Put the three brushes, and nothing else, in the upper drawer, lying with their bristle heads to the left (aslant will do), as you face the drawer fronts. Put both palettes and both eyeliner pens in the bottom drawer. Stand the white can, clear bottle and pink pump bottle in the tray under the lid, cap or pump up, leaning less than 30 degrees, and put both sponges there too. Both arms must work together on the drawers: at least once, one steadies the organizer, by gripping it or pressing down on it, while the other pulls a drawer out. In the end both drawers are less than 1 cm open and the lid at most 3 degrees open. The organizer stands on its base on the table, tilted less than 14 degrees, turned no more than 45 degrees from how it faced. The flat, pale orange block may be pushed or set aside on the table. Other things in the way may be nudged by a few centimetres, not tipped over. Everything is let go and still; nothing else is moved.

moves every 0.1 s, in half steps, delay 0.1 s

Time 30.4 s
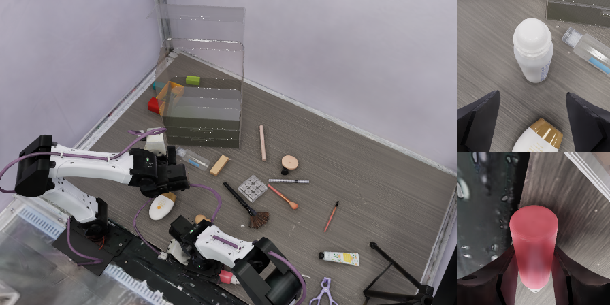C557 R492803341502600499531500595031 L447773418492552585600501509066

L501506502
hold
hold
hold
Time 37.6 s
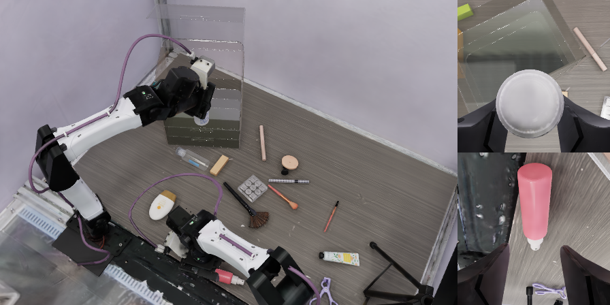C557 R492788341501600500530500595051 L485737449544555571584502446042

L543474563505508490490
L546474568507508489490
L546464556509508488490
L547480562509508488490
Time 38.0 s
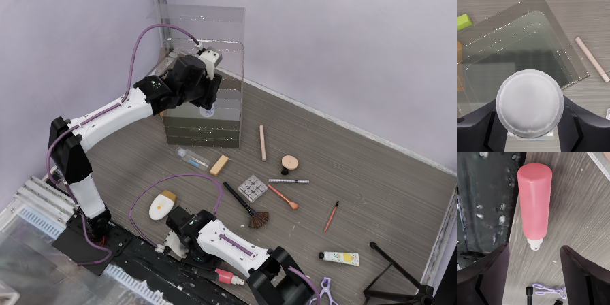C557 R492788341501600500530500595051 L489738459543556570585502447042

L549492564507508489490
L553504575509508488490
L554516582511506487490
L544504557511506487490
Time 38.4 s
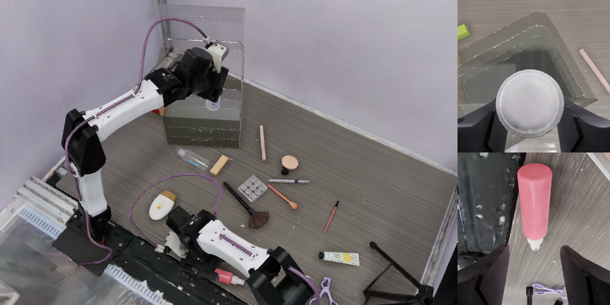C557 R492788341501600500530500595051 L492744468542558570585502447042

L542504545512508485490
L539500537513508483490
L535492535513508483490
L529512532511506487490
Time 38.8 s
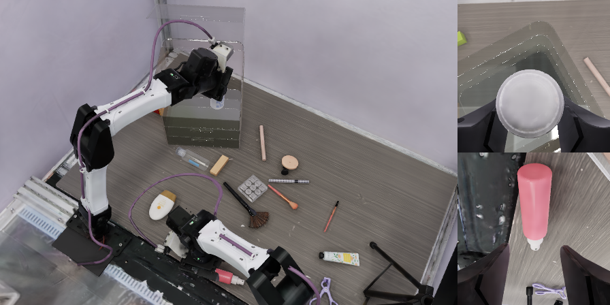C557 R492788341501600500530500595051 L495748472544556570584501446042

L527522528508506490490
L525524522508506490490
L527514521508506490490
L523506519509506488490
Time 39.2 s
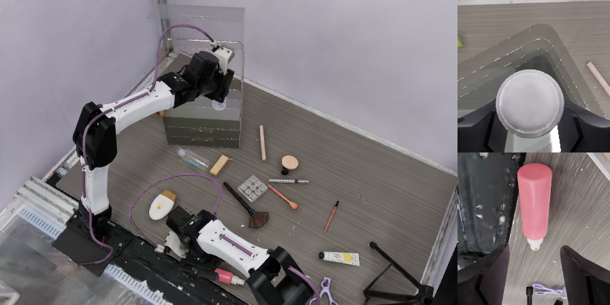C557 R492788341501600500530500595051 L496755474544557570584502446042

L523500519509504488490
L519500516509504488490
L518496515508504490490
L518498515508504490490
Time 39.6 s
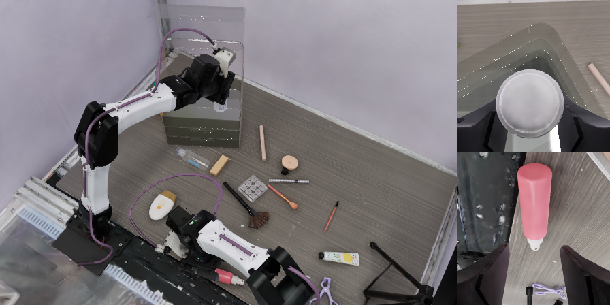C557 R492788341501600500530500595051 L497757475545556570584501446042

L517500513508504490490
L517502513506504491490
L516500511506504491490
L513500511505504492490
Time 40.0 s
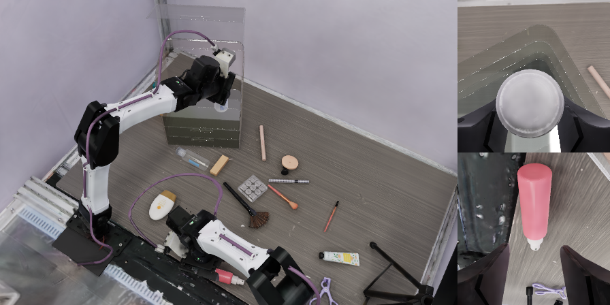C557 R492788341501600500530500595051 L498757476545554571584501446042

L512500509505504492490
L512500509505504492490
L511500507503504493490
L511498507503504493490
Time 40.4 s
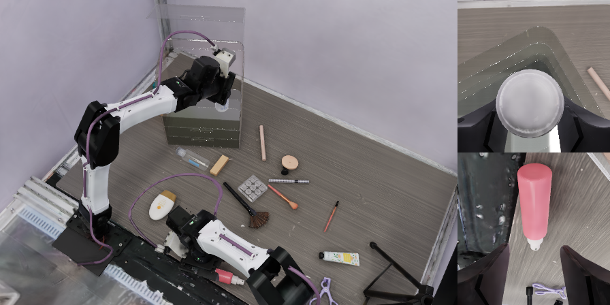C557 R492788341501600500530500595051 L498757476546553571584500446042

L510500505502504496490
L509498504
L507498503
L504500500
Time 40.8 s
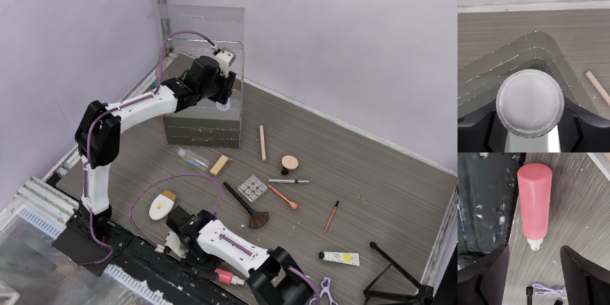C557 R492788341501600500530500595051 L499757477548552571583499445042

hold
hold
hold
R525490510501514506500 L500500500500500500521
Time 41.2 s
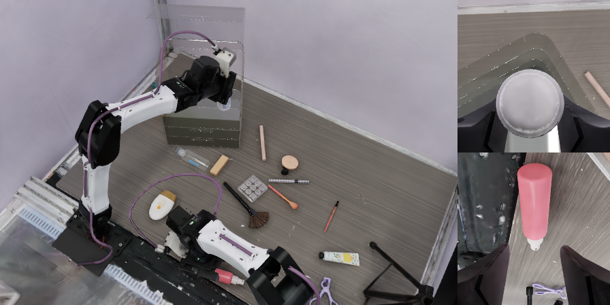C557 R492788341501600500530500595051 L499757477548551571583499444042

R547478520506528513500 L500500500500500500521
R569468528509540518500 L500500500500500500519
R575454534513546525500
R569450533515544528500 L493486493
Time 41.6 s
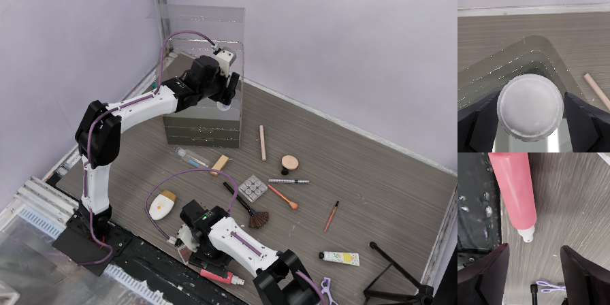C557 R501786345498600503546498589051 L499757477548551571583499444062

R566454528514542527500 L489468486
R567460525513542525500 L475454463
R566460523515540524500 L461438444
R542470514510526520500 L464434449
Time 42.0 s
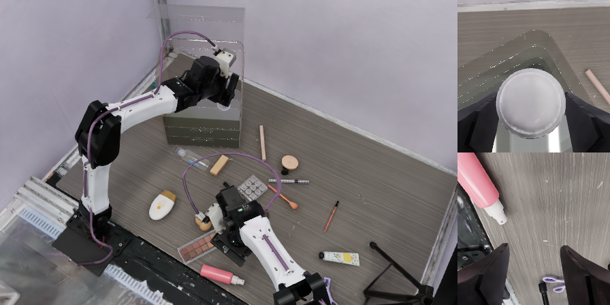C557 R514780350490599513567497574051 L498757476547553570583500444062

R539470514511524519500 L458434432
R540470515513524518500 L461448421
R535472516512520516500 L465474420
R545466520517524516500 L463476417
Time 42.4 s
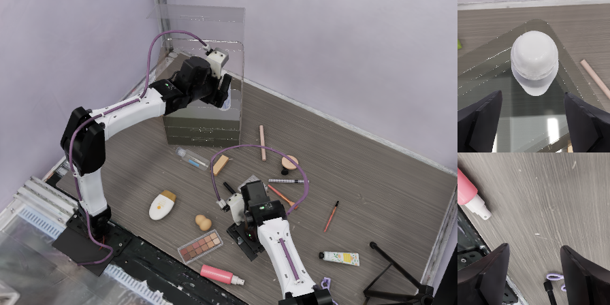C557 R522777353487597519579498561051 L493750466549552570582500442062

R544464522518524515500 L461472416
R537466522518522515500 L461478425499494498500
R544460530522526513500 L461474421498494497500
R545454536524526513500 L460472419498492497500
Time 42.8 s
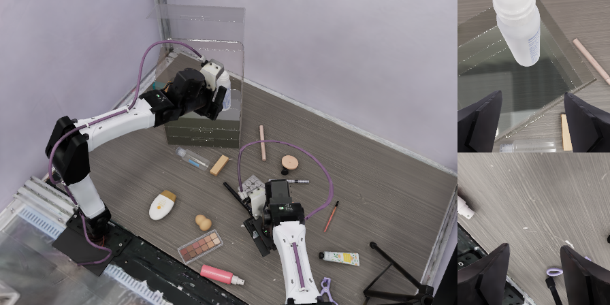C557 R529776354487596524587499548051 L490748456550551570581501441062

R538456535526522512500 L461482428496492498500
R545448543531526512500 L464490419494498501500
R544442546534526510500 L470498416490502504500
R540442546531524509500 L473508421490502506500
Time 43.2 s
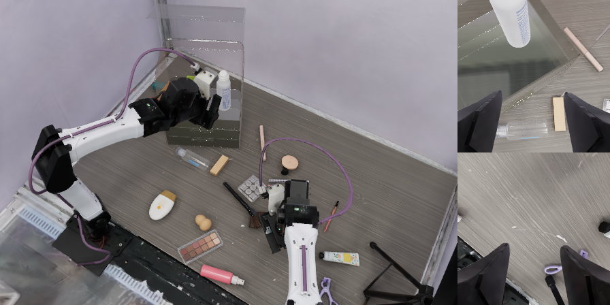C557 R537774356488594531593500536051 L487746445552551568580500440062

R548440548533528508500 L483518414486510511494
R549440550535530507500 L490528415482516513493
R547442546532528506500 L491530424482516516495
R550440547534530505500 L493536415480520517500
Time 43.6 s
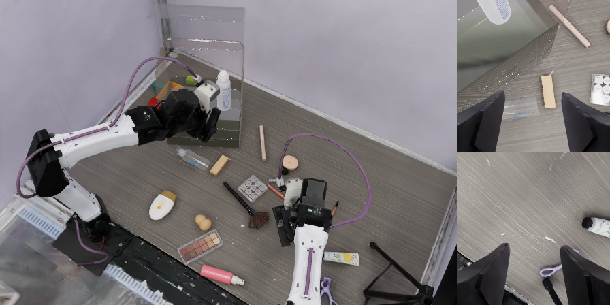C557 R545770359492592539598500520051 L487749434554558561575501433056

R552434550535530504500 L495536407478524518500
R550438547534528502500 L496532413480522517500
R555436548536530501500 L496534409479524520500
R556436550537532499500 L496536409480526521500
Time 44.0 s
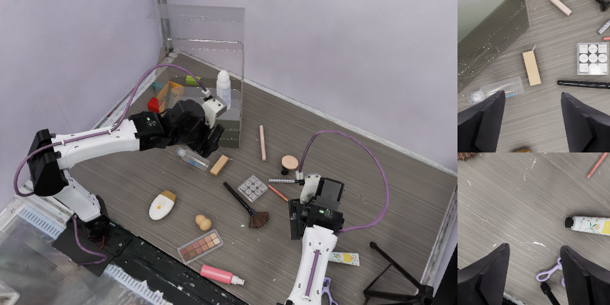C557 R552767362498588547600500505051 L489754422556566549565501424056

R554438549535530500500 L497532418481524519500
R559434551536532497500 L501534413480526521500
R566432551536534494500 L502538412481526526500
R564434548534532494500 L502534419484524524500
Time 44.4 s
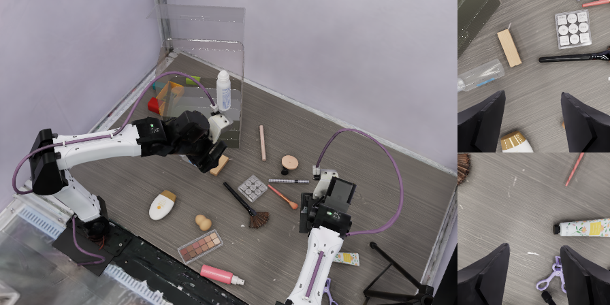C557 R559763366505584554599501489051 L490760410556574537555500416056

R563438546531530493500 L503530414485526525500
R562440544530530491500 L500528416487526524500
R557444540527526491500 L500522423487524522500
R557444536525524492500 L499526418487526524500
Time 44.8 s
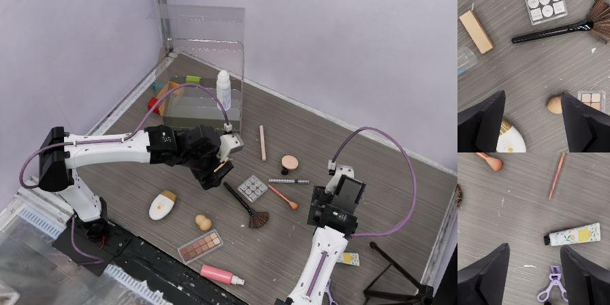C557 R565760369514580559597501476051 L493765398552582524542500409056

R557442536524524490500 L498528417489528528500
R551444534524522490500 L500522423492526526500
R550446533524520490500 L498526417493528527500
R549446531523520488500 L494528417493530530500
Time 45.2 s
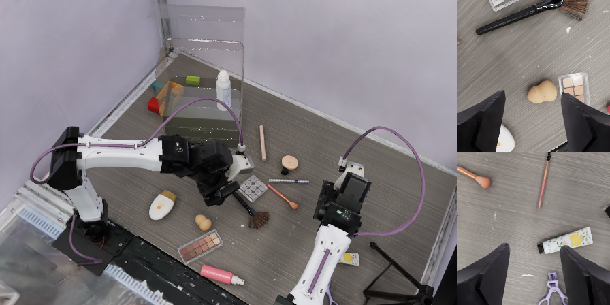C557 R570758371520577561595501468051 L495770386546588514530499405056

R548446529523518488500 L493522427493526527500
R548446529523520488500 L493526423494528529500
R548444529523520488500 L490528419495528531500
R548444529522518489500 L490522426498526527500
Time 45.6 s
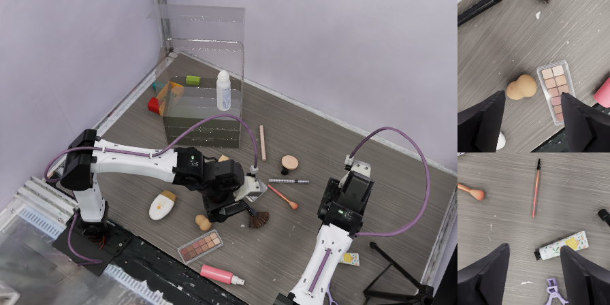C557 R573757372525575561592501461051 L497775375537593506517499401056

R548444529522518489500 L490524422497528530500
R550444528522518486500 L485526422498530532500
R546446526520516487500 L488520430499526529500
R546444526522518486500 L485524425501530532500
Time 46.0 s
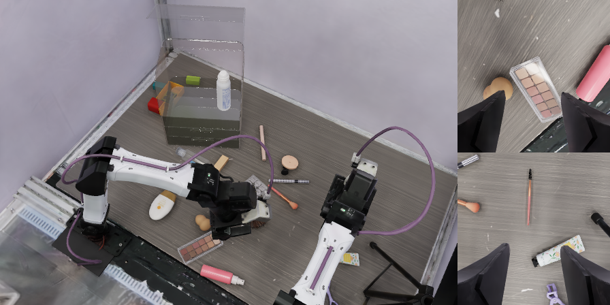C557 R577756374530573561589500455051 L500780363528596500502499400056

R548444525520518487500 L481526423502530534500
R545444524520516487500 L482520432504528530500
R540446523520512487500 L478520434504526530500
R533448520519510489500 L473516444504524530500
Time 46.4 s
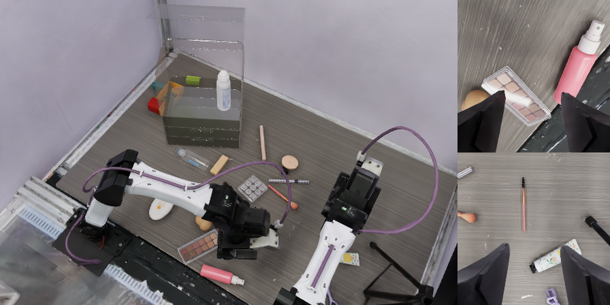C557 R579755375535571561587500451051 L502786351518598498488500401056

R528450518517508490500 L477510451505520527500
R527454517515506491500 L474506462506518525500
R525454518515506491500 L470504469506514525500
R525454518515504491500 L469502477506514522500
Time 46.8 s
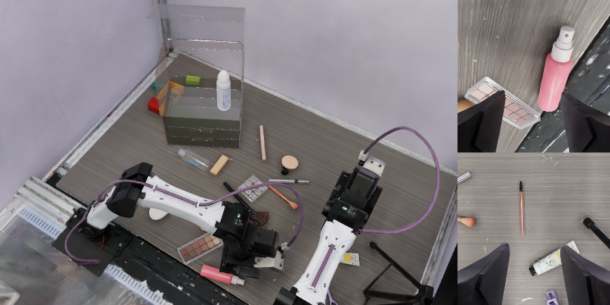C557 R580754375536570561586500449051 L503789344511599498479500402056

R521458515515504491500 L470500481505512520500
R515472509510502494500 L468500482505510520500
R505488504505502497500 L469498484505510520500
R500494500 L472498482504510518500
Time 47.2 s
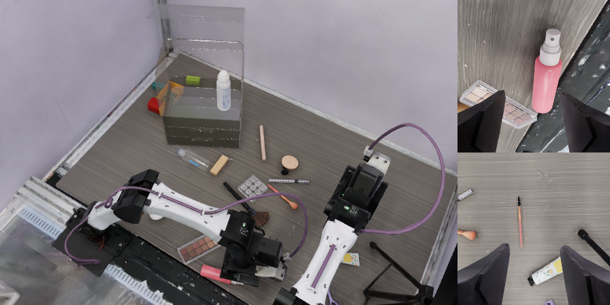C557 R583749377540565565585500448051 L503790341507600498475500403056

R499496498 L471498483504510518500
R497496499 L468496487505508516500
R497496499 L470494493505506516500
R497498499 L468492498504504514500
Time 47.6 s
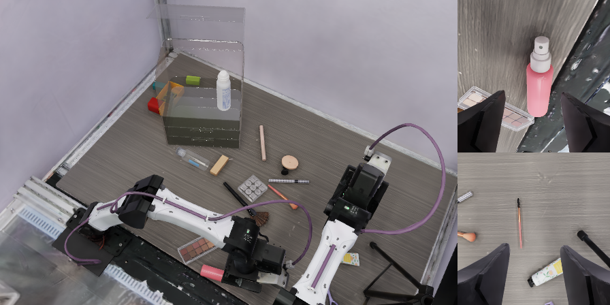C557 R583749377540565565585500447051 L504791339505600498472500404056

L472490501504502514500
L471492502503502512500
L472492501503502512500
L472494501505502511500
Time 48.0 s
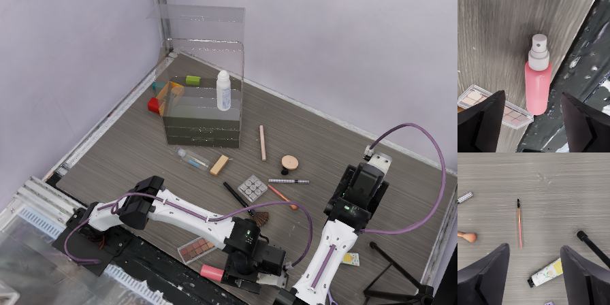C557 R583749378540565565585500447051 L503791339503600499472500404056

L477494500504502510500
L486496499501502506500
L492498502
hold
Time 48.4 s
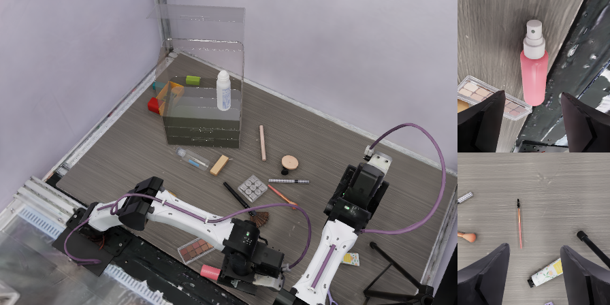C557 R583749378540565565585500447051 L500790338499600500471500404056

hold
hold
L503502501
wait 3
L492518502
L482534504
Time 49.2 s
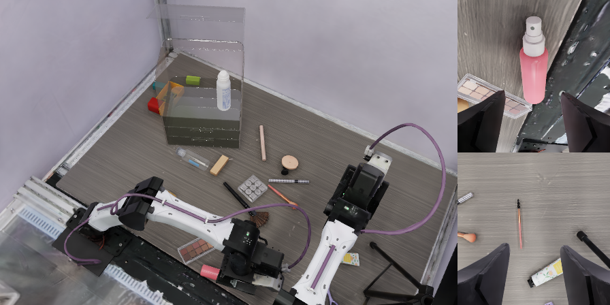C557 R583749377540564565585500447051 L499790338499600500470500404056

L476546507
L484536505
L503506498496500486500
L513494494494500483500
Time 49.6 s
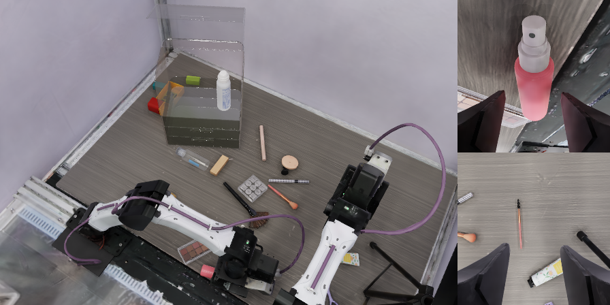C557 R583749377540564565585500447051 L493802341491600503470500404056

L515488493494500483500
L510490496495500484500
L506488499497500488500
L506488499497500488500
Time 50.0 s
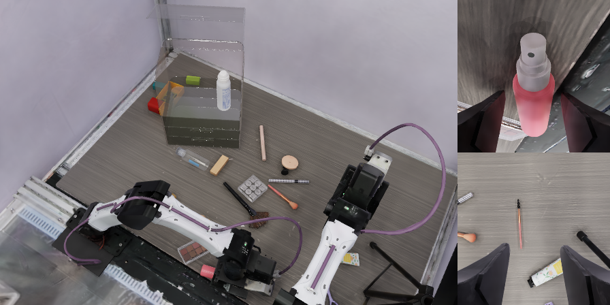C557 R583749377540564565585500447051 L494805341493600502470500404056

L506486499497500488500
L503492498498500489500
L503496498496500490500
L502498499498500492500
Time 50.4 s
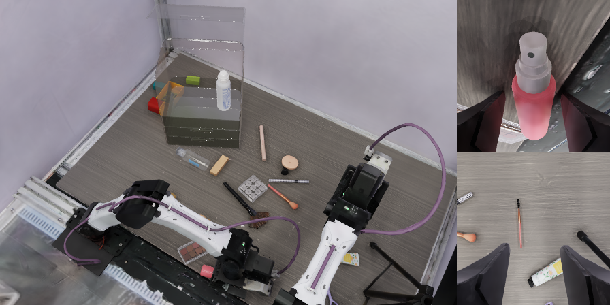C557 R583749377540565565585500447051 L494805341495600501470500404056

L502498499498500492500
L502498499499500494500
hold
hold
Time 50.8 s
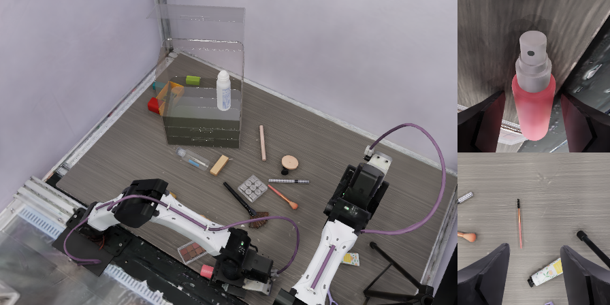C557 R583749377540565565585500447051 L494805341496600501470500405056

hold
hold
hold
hold
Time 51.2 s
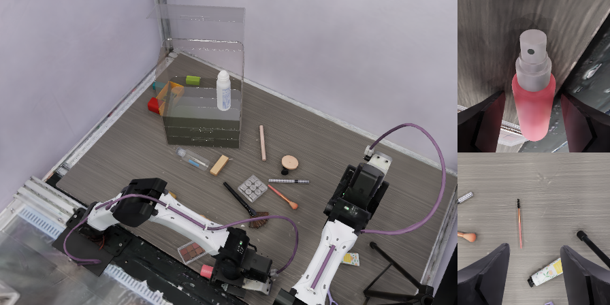C557 R583749377540565565585500447051 L494805341498600500470500405056

hold
hold
L502498499502500499460
L502498499501500497460
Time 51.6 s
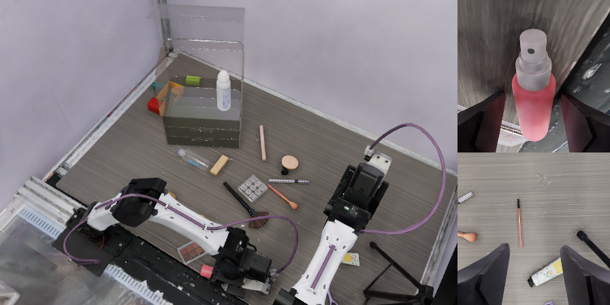C557 R583749377540565565585500447051 L494805340498600500470499405045

L503498501502500499467
L501498502502500499482
L501498502502500499482
L501498502502500499482
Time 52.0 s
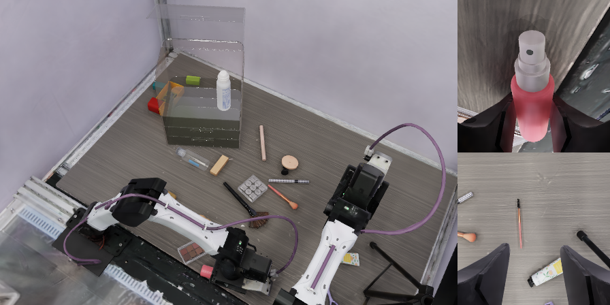C557 R583749377540565565585500447051 L494805340498600500470499405031

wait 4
L501476502
L501456502
L498432508499496498490
L498410513497494495490
L489404535492482484490
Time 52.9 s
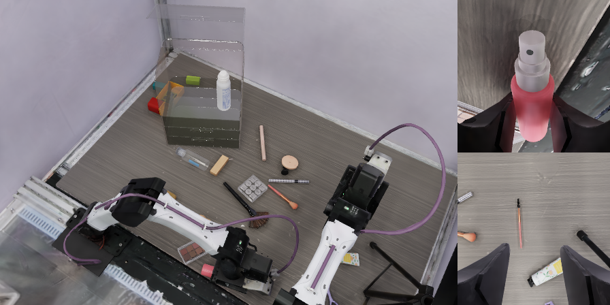C557 R583749377540565565585500447051 L494801340499600501470501405031

L483404557492472475490
L479416576489462467490
L487432586491456463490
L498446581492454460490
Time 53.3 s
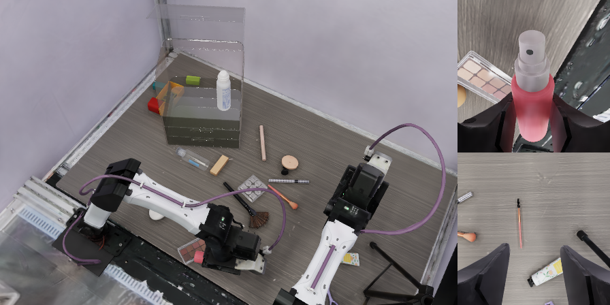C557 R583749377540565565585500447051 L489788351512599499483501401031

L501452574493456458490
L504452572495456456490
L506448576496456455490
L509444576500456453490
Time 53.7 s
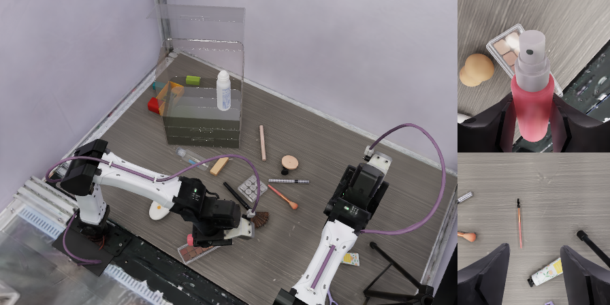C557 R583749377540565565585500447051 L486783363529596502503502400031

L508446579501456455490
L505446581503456456490
L506446583505456455490
L505446586508456455490
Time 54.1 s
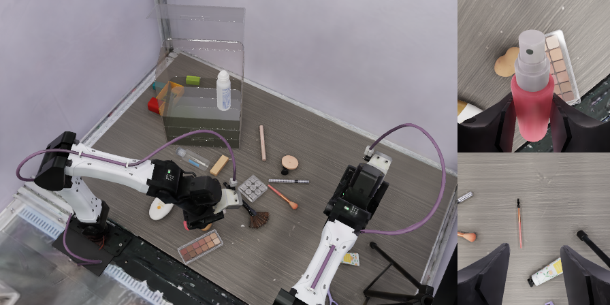C557 R583749377540565565585500447051 L484776375546588512523502403031

L505444586510456454490
L505442586512456455490
L505442588515454456490
L503440590518454456490
